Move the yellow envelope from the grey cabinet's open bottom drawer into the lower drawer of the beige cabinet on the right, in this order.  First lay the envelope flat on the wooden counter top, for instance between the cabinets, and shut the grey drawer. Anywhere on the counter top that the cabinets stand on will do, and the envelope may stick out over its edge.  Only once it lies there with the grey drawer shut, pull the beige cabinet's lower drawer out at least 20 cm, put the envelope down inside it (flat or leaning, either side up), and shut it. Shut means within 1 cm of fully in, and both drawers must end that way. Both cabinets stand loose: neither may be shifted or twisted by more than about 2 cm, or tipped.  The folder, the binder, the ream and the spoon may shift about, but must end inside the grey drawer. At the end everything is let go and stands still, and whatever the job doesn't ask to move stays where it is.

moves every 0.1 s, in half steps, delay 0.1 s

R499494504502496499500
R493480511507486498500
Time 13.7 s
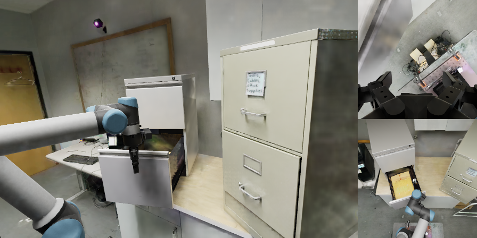C512 R445594442499600497528498404085

R485458523514470495500
R475432537521450491500
R462406548529432485500
R450384555533416480500
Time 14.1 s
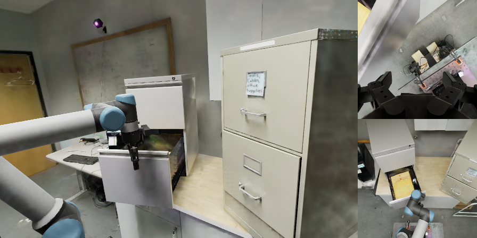C512 R444590445501600502538502407085

R436366559536404475500
R426354558538396469500
R419348552539396465500
R415352545537398463500
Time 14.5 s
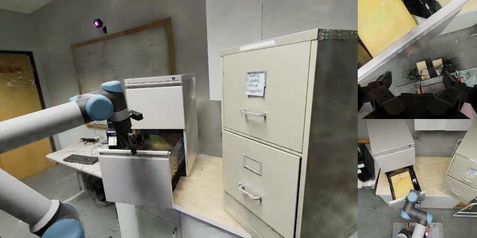C512 R437574452507598518570509429085

R416364535533408463500
R425384525527422468500
R441412517520442474500
R460444510513462483500
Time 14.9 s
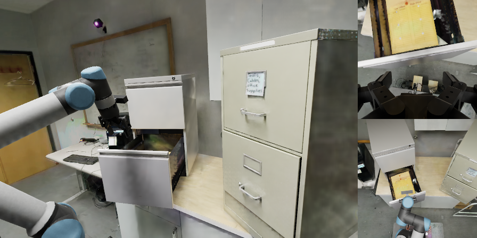C512 R428558457510593536592504462085

R474468505507478489500
R485484502504488495500
R491492502501494498500
R496496501
